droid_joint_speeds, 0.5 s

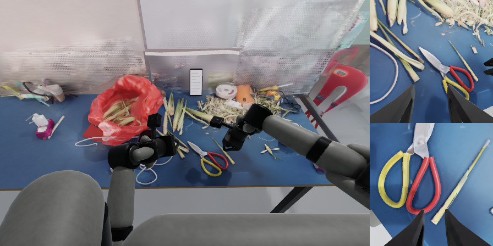R joints -24 32 -42 -101 -5 62 -46, 505 -106 84, 10 26 -96, 87 -50 -4, 23. L joints 26 10 2 -139 29 68 -4, 474 105 148, 65 -44 -62, -18 -88 44, 37. Torso joints 720. Base. Camera 64 60 680, 70 0 -72, 0 -100 0

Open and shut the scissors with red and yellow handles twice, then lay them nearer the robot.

[-0.15, -0.34, -0.19, 0.48, -0.24, 0.07, -0.03, 0.74, 0.00, 0.00, 0.00, 0.00, 0.00, 0.00, 0.00, 0.59, 0.000, 0.000, 0.000, 0.000]
